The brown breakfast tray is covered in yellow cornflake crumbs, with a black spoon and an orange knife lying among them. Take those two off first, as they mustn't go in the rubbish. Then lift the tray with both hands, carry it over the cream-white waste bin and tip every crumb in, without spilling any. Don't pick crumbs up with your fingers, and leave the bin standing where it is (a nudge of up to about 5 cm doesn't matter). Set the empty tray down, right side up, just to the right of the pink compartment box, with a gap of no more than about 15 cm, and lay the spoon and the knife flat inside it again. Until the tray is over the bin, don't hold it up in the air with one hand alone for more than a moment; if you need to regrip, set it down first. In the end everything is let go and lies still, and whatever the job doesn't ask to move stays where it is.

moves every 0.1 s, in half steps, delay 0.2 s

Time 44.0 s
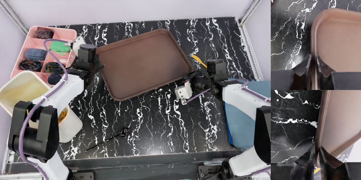C567 R553702352438569539463431562009 L455696367490566574587469539009

R478476560523494513492 L485530529503492516492
R476480555521496514492 L485536524501494515492
R475482551519496513492 L482540519499494515492
R474480544517496512493 L480536514496494516492
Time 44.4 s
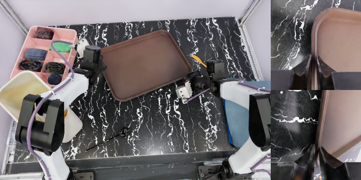C567 R555709355437568537463431563009 L457701369489567574586470541009

R474486537514496514493 L480536510496494516491
R474490531512496513493 L480536508496496516491
R475496529510498512493 L478540507496496516491
R474500525509498510493 L481542506496496516491
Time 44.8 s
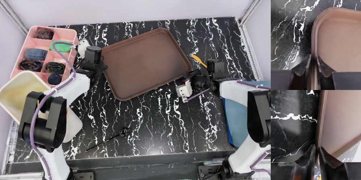C567 R555709357436566539463429560008 L457704370488566574585469542009

R477506522507498509493 L480546503494498517491
R477506517503498510493 L480546501494498517491
R476506513501498509493 L479542499494498517491
R478506509499500508493 L482538498494498517491
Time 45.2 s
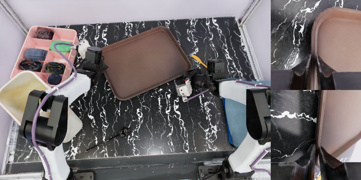C567 R555709360435564541464426557008 L456705371487565575585469542010

R478506507499500508493 L482534498495498515491
R478506507499500508493 L482534498495498515491
R478506507499500508494 L482534498495498515491
R476506506497500508494 L482532496495498515491
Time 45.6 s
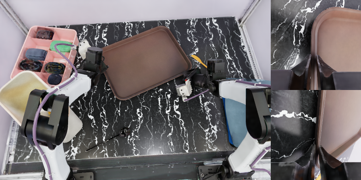C567 R555710360435563542464425556008 L456706371487565575585469543010

R477506505497500508494 L482522496495498515491
R478506503497500508494 L482508496495500513490
R478506503497500508494 L482506496496500511490
R480506503497500508494 L487506495495500507490
